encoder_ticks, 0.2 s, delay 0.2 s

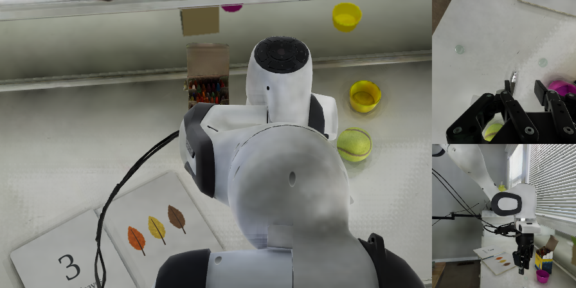R joints -5 12 -7 -128 -2 143 45, 537 -120 86, 2 -4 -100, 81 58 -1, 42. Camera 8 50 1149, 49 -7 -87, -14 -99 0
1987,2188,1972,587,2028,3673,2557,42

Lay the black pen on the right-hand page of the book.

1945,2286,1962,696,2092,3643,2564,41
